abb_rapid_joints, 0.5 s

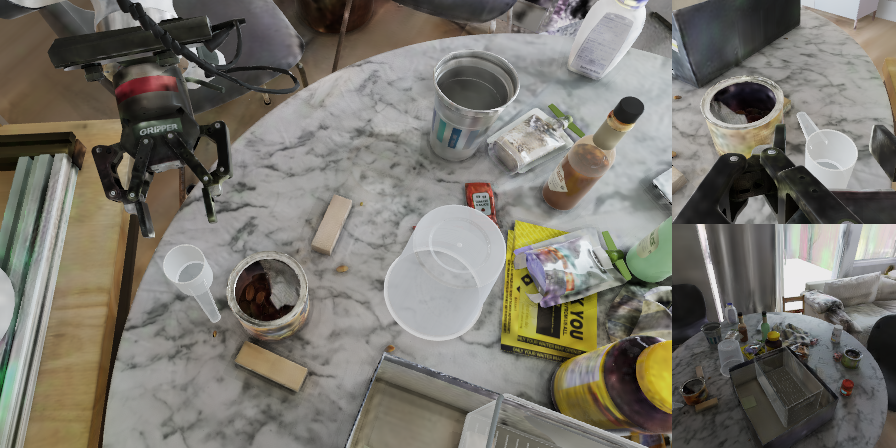R joints 45 18 7 -148 -47 101 -7, 265 62 91, 17 -91 -37, -98 -18 -3, 60. Camera 414 -177 549, 3 45 -90, 100 -6 0
MoveAbsJ [44.9,17.6,6.8,-148.4,-47.2,101.3,-7.3], vmax, fine, tool0;
g_MoveTo 60.4;

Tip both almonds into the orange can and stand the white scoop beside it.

MoveAbsJ [46.5,10.5,9.3,-149.4,-41.9,96.3,-12.5], vmax, fine, tool0;
g_MoveTo 60.2;
